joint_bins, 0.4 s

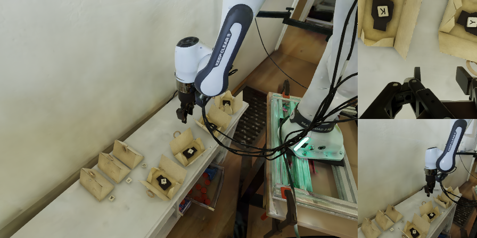R joints -5 20 4 -147 -8 165 20, 434 0 120, -2 0 -100, 23 97 -1, 54. Camera 298 571 764, 19 -64 -75, -96 -29 0

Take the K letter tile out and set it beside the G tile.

110 118 125 106 125 140 104 157
